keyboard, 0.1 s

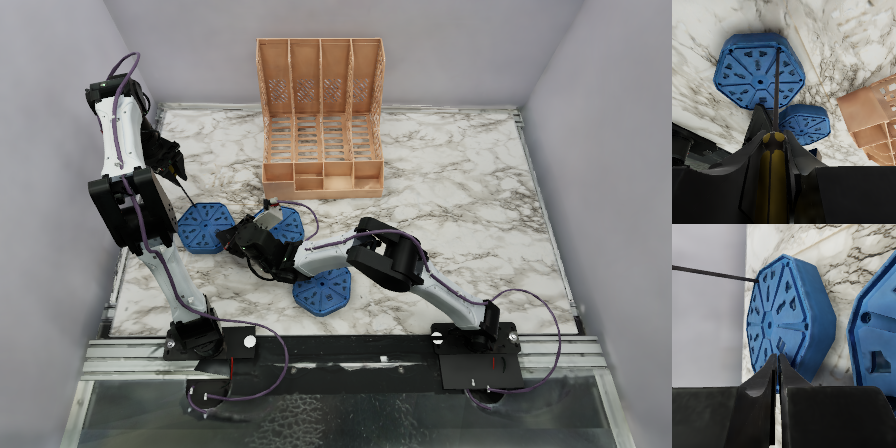R -253 923 474, -63 33 70, 52 85 7, 0. L -345 796 554, 4 100 4, 48 -5 88, 17. Camera 967, 3 88 48, 100 -3 0

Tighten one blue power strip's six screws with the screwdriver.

L> f1 w1 i1 e9 x17
